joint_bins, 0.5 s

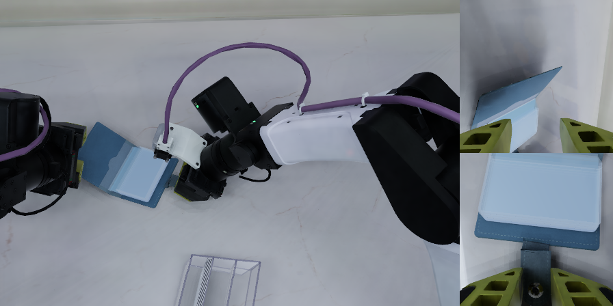R joints 40 120 74 -10 -21 -28, 337 62 16, 16 60 -78, 97 -25 0, 21. L joints -11 79 35 1 4 -86, 357 223 86, 70 -20 -69, 66 -20 73, 39. Camera -98 -5 710, 58 -2 -82, -3 -100 0

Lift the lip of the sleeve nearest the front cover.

128 128 128 128 128 128 42 132 132 127 132 131 131 107
